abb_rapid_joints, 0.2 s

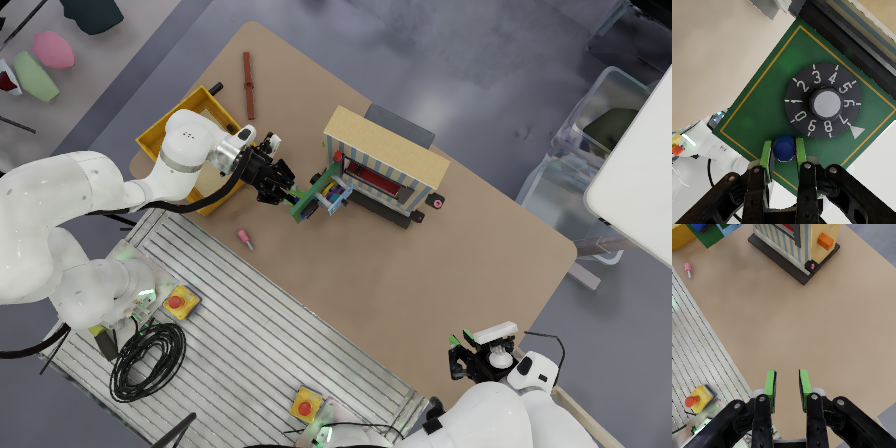R joints -54 -38 28 -132 49 91 -86, 424 -386 307, 20 48 -86, 81 -58 -14, 23. L joints -18 -1 9 -139 -94 107 5, 472 95 191, 8 -98 -17, 69 -7 72, 22. Camera 361 -111 1267, 11 8 -99, 59 -81 0
T_ROB_R: MoveAbsJ [-54.0,-37.5,28.5,-131.6,48.5,91.1,-86.1], vmax, fine, tool0;
T_ROB_R: g_MoveTo 23.1;
T_ROB_L: MoveAbsJ [-18.3,-1.5,9.0,-138.7,-93.5,107.4,5.3], vmax, fine, tool0;
T_ROB_L: g_MoveTo 22.0;

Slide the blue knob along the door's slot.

T_ROB_R: g_MoveTo 22.9;
T_ROB_L: MoveAbsJ [-18.3,-1.6,9.0,-138.8,-93.6,107.5,5.3], vmax, fine, tool0;
T_ROB_L: g_MoveTo 35.8;
